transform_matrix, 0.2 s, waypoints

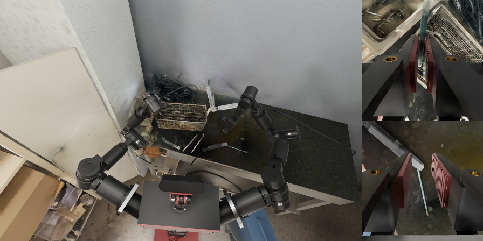R 439 -266 213, 12 4 -99, 87 -49 9, 23. L 551 203 254, 44 3 -90, 63 -72 29, 7. Camera -187 6 1314, 52 2 -85, 7 -100 2
right matrix: 0.479 0.869 0.123 0.439 0.873 -0.486 0.036 -0.266 0.091 0.090 -0.992 0.213; gripper: 0.023
left matrix: 0.642 0.627 0.441 0.551 0.689 -0.724 0.027 0.203 0.337 0.287 -0.897 0.254; gripper: 0.007

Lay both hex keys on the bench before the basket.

right matrix: 0.479 0.869 0.123 0.439 0.873 -0.486 0.036 -0.266 0.091 0.091 -0.992 0.213; gripper: 0.024
left matrix: 0.724 0.634 0.271 0.475 0.689 -0.654 -0.313 0.133 -0.021 0.413 -0.910 0.221; gripper: 0.000
